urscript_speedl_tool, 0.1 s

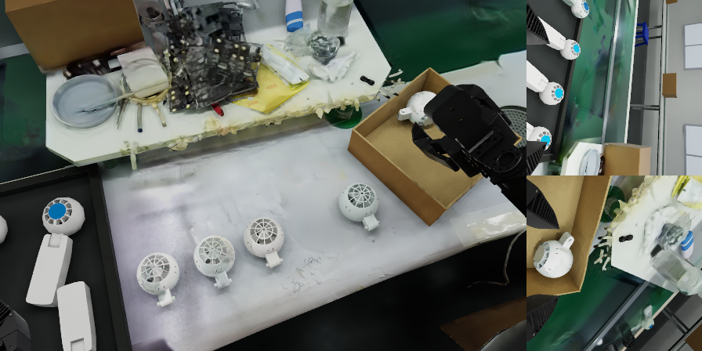R 276 610 453, -14 54 83, 67 -56 48, 69. L -334 500 109, -52 27 81, 85 2 53, 94. Camera 730, 0 88 48, 100 0 0

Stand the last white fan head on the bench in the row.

speedl(in_tool([-0.006, 0.014, 0.022, 0.07, -0.04, -0.09]), a=5) # right
rq_move(69) # right
speedl(in_tool([0.000, 0.000, 0.000, 0.00, 0.00, 0.00]), a=5) # left
rq_move(0) # left
